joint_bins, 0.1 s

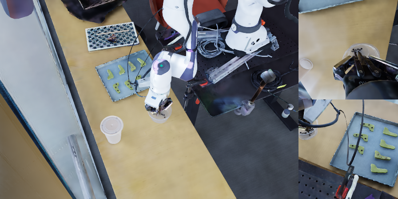R joints 0 50 13 -118 -40 163 -39, 513 160 24, -1 -1 -100, -100 7 1, 12. Camera 849 869 1241, -22 -54 -82, -93 38 0

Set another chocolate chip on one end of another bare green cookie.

128 129 128 129 128 128 128 36
